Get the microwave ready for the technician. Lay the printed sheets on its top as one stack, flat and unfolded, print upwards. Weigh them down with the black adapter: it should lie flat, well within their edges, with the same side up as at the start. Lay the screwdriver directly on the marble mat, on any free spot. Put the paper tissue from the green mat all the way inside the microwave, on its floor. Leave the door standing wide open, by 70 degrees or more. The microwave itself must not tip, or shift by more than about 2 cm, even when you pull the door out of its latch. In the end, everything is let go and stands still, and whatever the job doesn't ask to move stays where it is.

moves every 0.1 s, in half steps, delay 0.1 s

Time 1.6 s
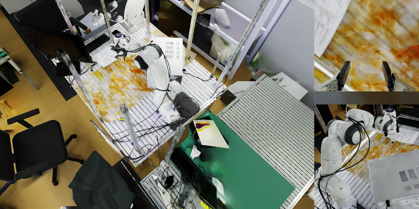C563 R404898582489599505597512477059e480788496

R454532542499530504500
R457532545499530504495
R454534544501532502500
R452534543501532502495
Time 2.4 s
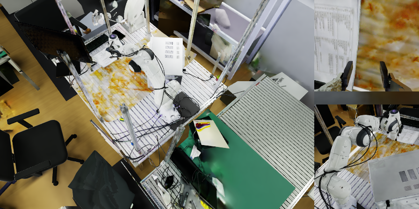C563 R387914600487599510576516437050e466811506

R478520521500508500500
R482520519501510502500
R477528525501510502500
R486522514
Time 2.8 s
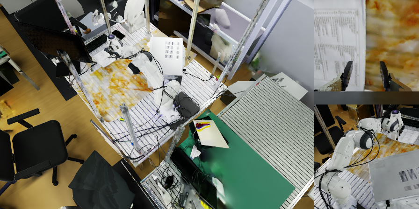C563 R383919604487598512571517432050e463821509

R490512508
R495506508
R493516511
R493518509
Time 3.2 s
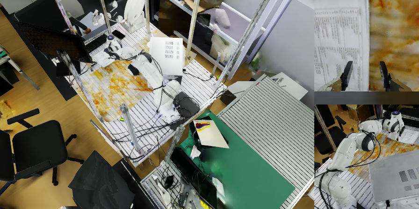C563 R381923605488599512571517432050e462828510

R492510507
R494506506
R494510506
R495512508
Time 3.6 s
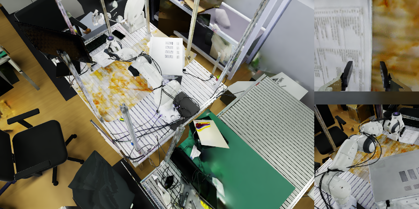C563 R380926607488599512571517432050e462833511

R495506504
hold
R500496500
hold
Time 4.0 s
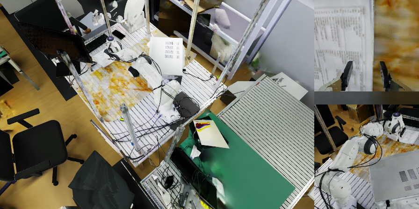C563 R380926607488598512571517432050e462835512

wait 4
R497506499
R495514498
R496518499
R499518503
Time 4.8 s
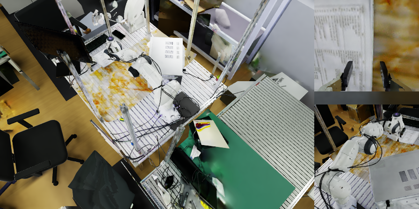C563 R379928607488599511571517432050e462836512

R499512503
R499508503
R497506503
R497506503
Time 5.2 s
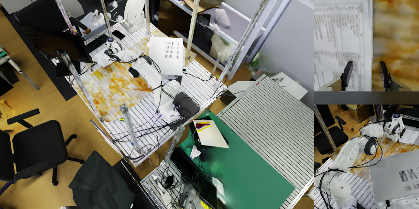C563 R379930607488599512571517432050e462838512

R499504503500500500460
R500502500500500500460
R500500500500500500464
R498500501500500500483
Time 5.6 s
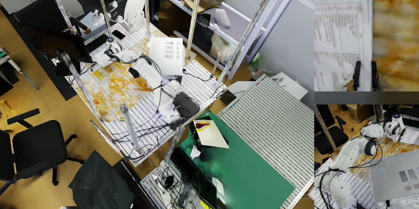C563 R379930607488599512571517432008e462839512

R498500501500500500492
R498500501500500500492
R500502500500500500492
R500454500
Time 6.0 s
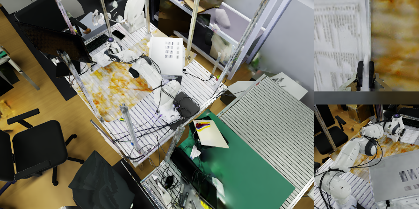C563 R379930607488599512571517432008e462836512

R500404500
R504418499
R505474496
R503526501
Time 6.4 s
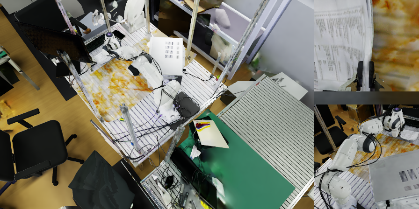C563 R379916607488599511571516431008e462830511

R499518503
R498488501
R502488499
R502506499
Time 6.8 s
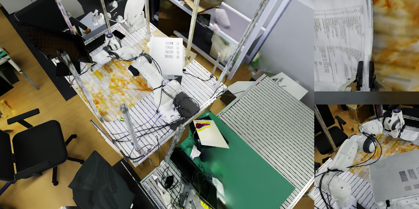C563 R379917607488599511571517431008e462831511

R501510502
hold
R500494500
hold
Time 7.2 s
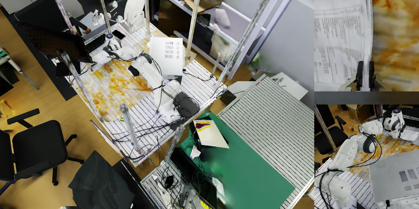C563 R379918607488599512571517432008e462831511

hold
hold
hold
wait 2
R528464488500494500492
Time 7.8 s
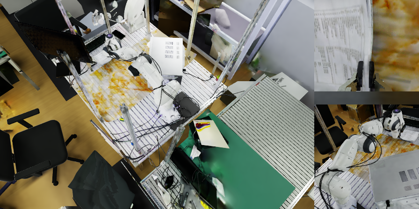C563 R379919607488599512571517432008e463826510

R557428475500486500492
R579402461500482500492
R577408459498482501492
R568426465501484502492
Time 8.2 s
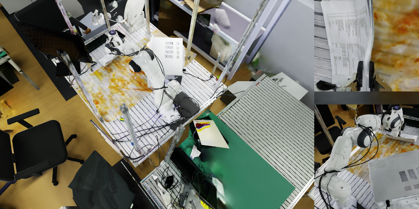C563 R392901601487599510578517440000e470806505

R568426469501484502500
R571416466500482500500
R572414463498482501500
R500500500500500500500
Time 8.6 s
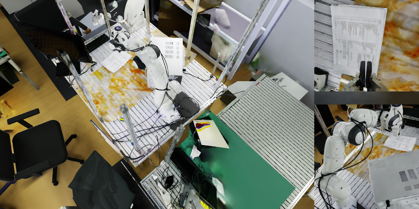C563 R406884595485598509585517450000e478791499

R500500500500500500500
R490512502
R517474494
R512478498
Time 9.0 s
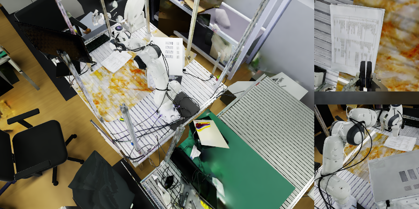C563 R407882595485598509585518450000e480788497

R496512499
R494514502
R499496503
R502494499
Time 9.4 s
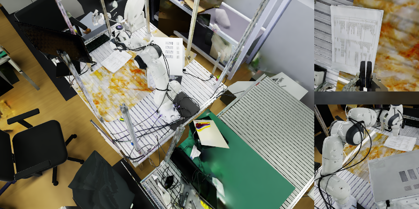C563 R406883595485598509585518450000e481787497

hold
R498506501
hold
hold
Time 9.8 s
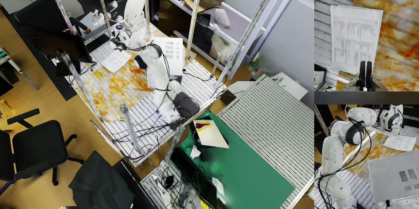C563 R406884595485598509585517450000e481788497

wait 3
R499528496500502500540
R496556495500504500540
R494576496500506500536
R494572496500506500516
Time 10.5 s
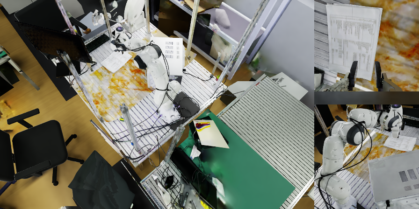C563 R406895594486599509584517448044e479790499

R494562496500506500505
R495562493503506501500
R494568494503506501500
R495568493501506502500
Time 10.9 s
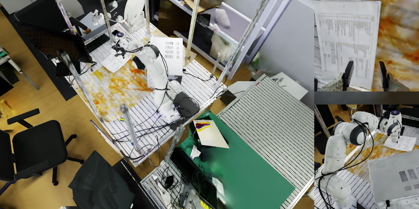C563 R405907593486599510581517445047e475795501

R495560498500506500500
R496548499
R495538498500504500500
R497520499
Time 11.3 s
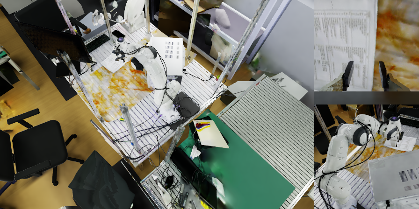C563 R404918592486599510579517442047e472800503

R498516501
R498516501
R497522499502502499500
R498520501
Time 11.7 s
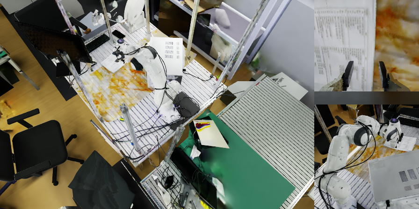C563 R404923592486599510579517441047e471802504

R498514501
R498512501
R498514501500502500500
R498514501
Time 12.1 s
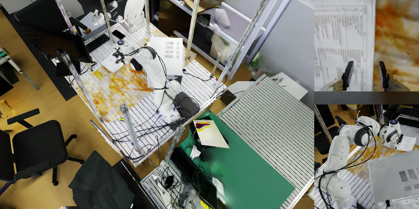C563 R404926591487599510578517440047e470803504

R498508501
hold
hold
hold
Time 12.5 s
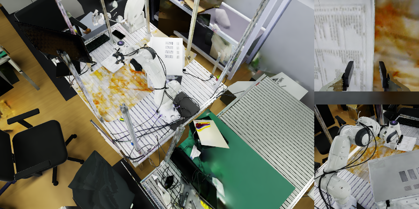C563 R404927591487599510578517440047e470805505

R500506500
R500516500
R500520500
R498518501
R498510501
R498508501
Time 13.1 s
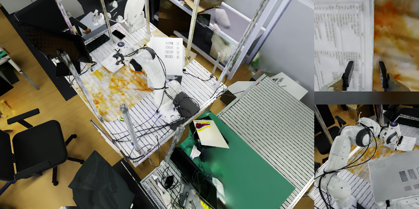C563 R404930591487599510578517440047e469806505

R500508500
R498508501
R499506503501500502460
R499506503501500502460
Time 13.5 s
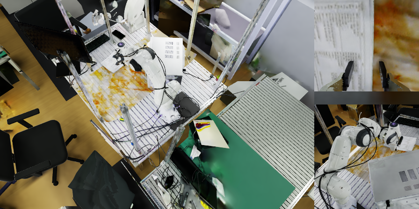C563 R404931591487599510578517440023e469807506

R501502502500500500468
R502498499500500500487
R500496500500500500492
R502498499500500500492
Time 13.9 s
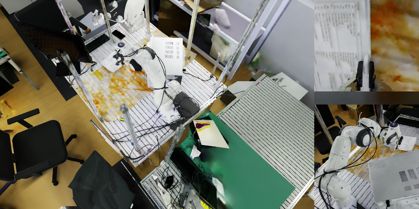C563 R404931591486599511578517440008e469806506

R502498499500500500492
R502452499
R502404499
R503418497
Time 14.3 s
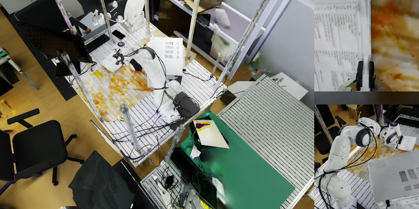C563 R403922592486598511578518440008e470804505

R506474494
R504526501
R501516504
R499490503
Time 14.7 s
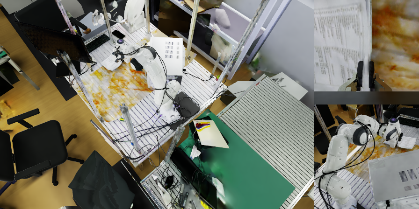C563 R404920591486598511578518440008e471800502

R500490500
R502506499
R501508502
hold
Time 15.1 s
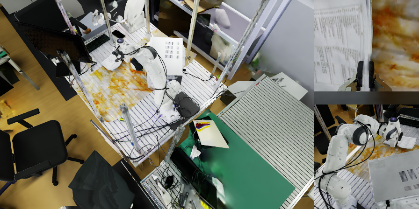C563 R404919591486599511578517440008e472800502

R500496500
hold
hold
hold
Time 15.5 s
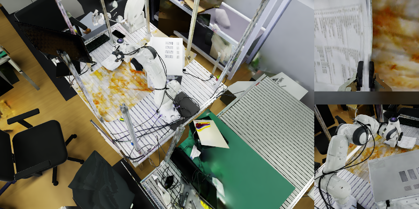C563 R404919591487599510578517440008e472799502

hold
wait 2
R523458492500492500492
R547416483500486500492
R565386474498484501492
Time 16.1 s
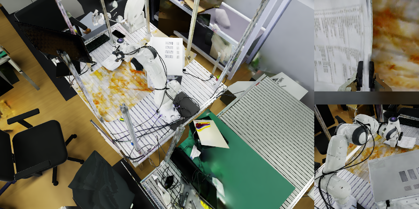C563 R408911590486598511581518444008e475795500

R564392472498482501492
R554410474500482500492
R554410474500484500492
R557402475498484501492
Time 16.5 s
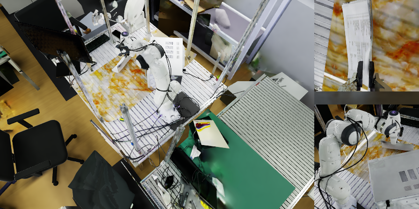C563 R420890585485598509587518454008e488780490

R559398476498482501492
R558404477499482498492
R557406475499484498492
R556404473498484501492
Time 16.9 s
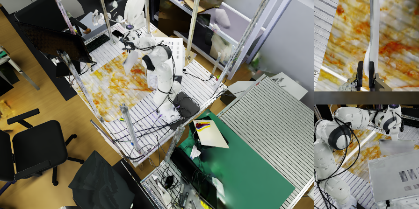C563 R431868581484599507592517465008e500771480

R558402477498482501492
R558402477500482500492
R553404476500484500492
R555402476498484501492
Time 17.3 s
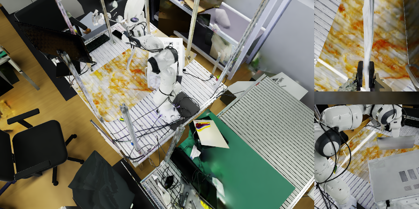C563 R443848576483598505595518476008e510766470

R558402477497482499492
R558402479499482498492
R558404477500484500492
R565420479498486501492
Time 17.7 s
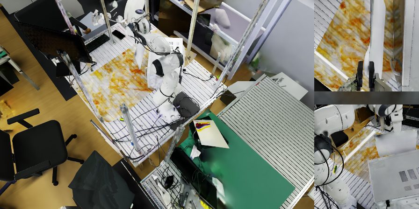C563 R455827572483598503598517488008e517765462

R572436482498488501492
R571462489500490500492
R564476489500492500492
R564492489
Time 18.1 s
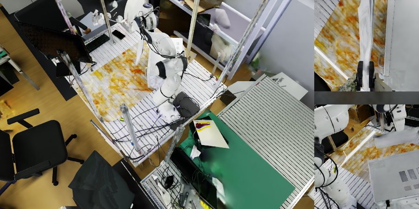C563 R470817569483598501598517494008e522764457

R567500493
R570508494
R567510493
R566514493
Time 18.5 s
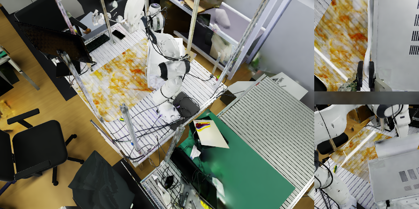C563 R484818568483598501598517494008e526765453

R564518496
R564524496
R564526496
R562528495
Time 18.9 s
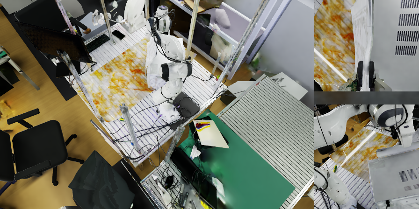C563 R498823567483599501598517494008e529765449

R560530495
R558534496
R559536498
R558536496
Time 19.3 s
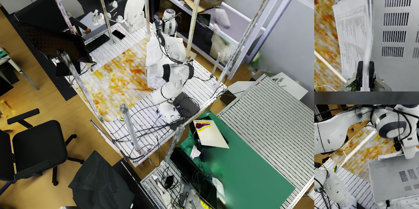C563 R511830567483599501598517494008e532765447

R556536497
R556538497
R554540497
R554542497501498504492
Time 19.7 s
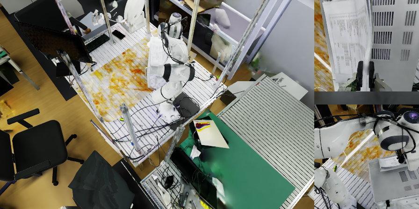C563 R524839566482598501598518495008e533766446

R552544498
R551546499500500506492
R546548498500500506492
R542546500500498506492
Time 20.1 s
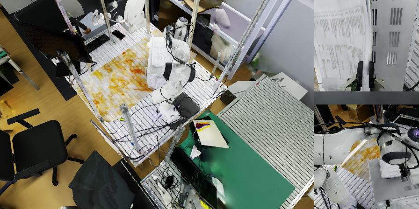C563 R535848565479598501598521494008e534766447

R538542499502498506492
R526530501
R520524501501500504492
R515520501499500504492
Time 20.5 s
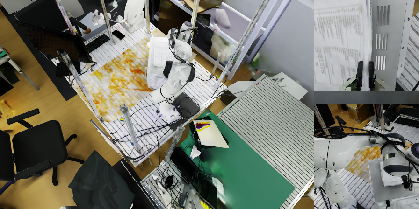C563 R540854565477597501597523495008e534766449

R517520500
R513518502501498504492
R509512501
R509510501
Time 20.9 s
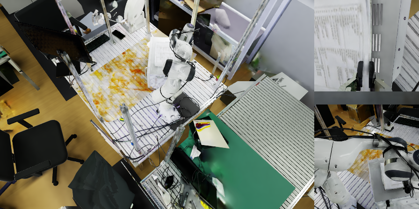C563 R544858565475597501597525495008e534766451

R507508502
R503510501
R501512502
R500512500
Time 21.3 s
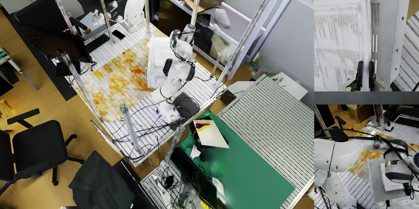C563 R545860565475597501597525495008e534766451

R501508502501500502537
R498502501501500502537
R499500503501500502528
R498498501501498502508
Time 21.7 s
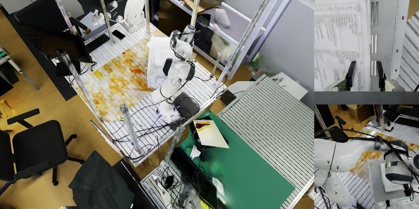C563 R545861565475597501597525495044e534766452

hold
hold
hold
hold
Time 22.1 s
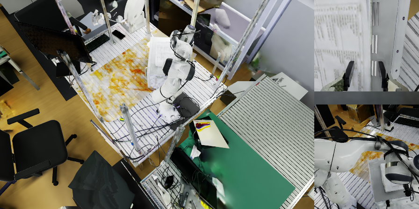C563 R545861565474597501596526495044e534766450

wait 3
R490458489500496500500
R479416478502492499500
R459420468506480498500
R446464469507470495500
R436510476505464496500
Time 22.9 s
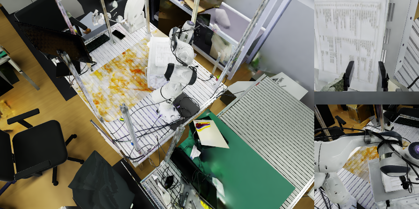C563 R537847559474597500596526510044e537767442

R434508483507464495500
R439500479509464497500
R441500477509464497500
R439506479509464497500
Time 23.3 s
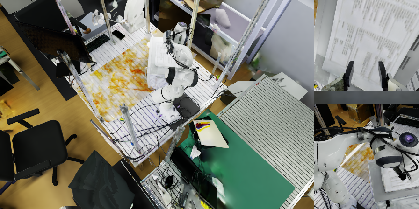C563 R523848556477597499590522538044e539768438

R440504481509464497500
R439504479509464497500
R439502478508464497500
R437502480508464497500
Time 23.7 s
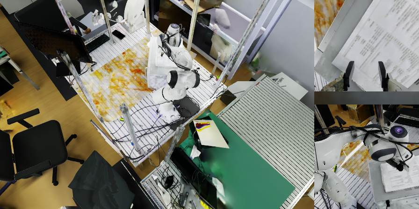C563 R510849552479598498576518562044e542770435

R438502482509464497500
R440504481509466497500
R439504479509466497500
R439504479509464497500
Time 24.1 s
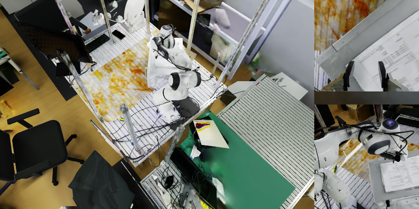C563 R497850548481598498557513581044e544771435

R437502480509464497500
R440504481508464497500
R438504482508464497500
R438510482509464497500
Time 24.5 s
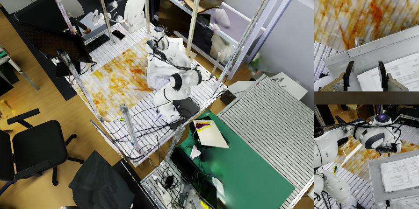C563 R482850543484599498529506596044e545771437

R438516482509466497500
R448534485508470497500
R455544489508474497500
R473560495506482498500
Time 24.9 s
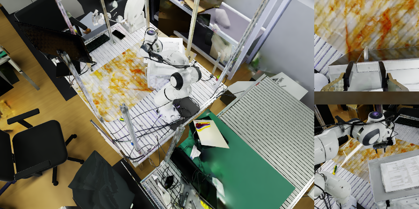C563 R472856540486599500509502600044e545770440

R483564495504490499500
R496568501
R497562503
R499540503
